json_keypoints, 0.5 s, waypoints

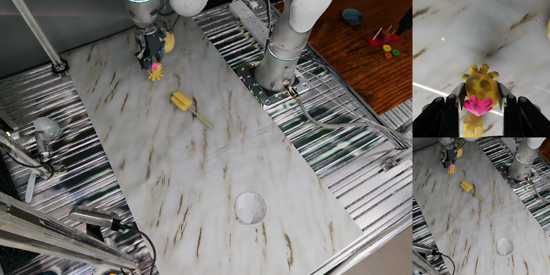R 433 -209 84, 2 -1 -100, -92 -40 -1, 45. Camera 613 510 896, -24 -39 -89, -88 47 3
{"arm": {"points": [431.5, -207.8, 203.6, 463.1, -195.5, 84.0, 403.6, -221.5, 83.3]}}

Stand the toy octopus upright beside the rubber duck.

{"arm": {"points": [336.4, -245.4, 178.5, 348.6, -241.1, 58.5, 325.5, -250.8, 58.5]}}
